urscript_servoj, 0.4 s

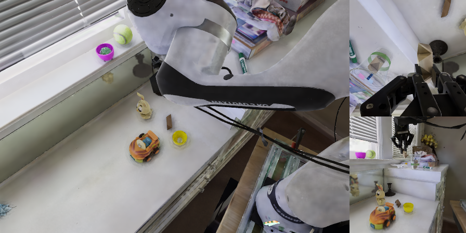R joints -26 -22 22 -137 -23 121 56, 457 -113 333, 6 -46 -88, 76 60 -26, 21. Camera 234 301 828, 26 -45 -86, -86 -52 1
servoj([-0.4476, -0.3767, 0.3896, -2.3843, -0.4091, 2.1142, 0.9834])
rq_move(195)

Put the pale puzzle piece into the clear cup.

servoj([-0.6265, -0.5007, 0.3237, -2.4151, -0.5075, 2.1802, 1.2831])
rq_move(255)
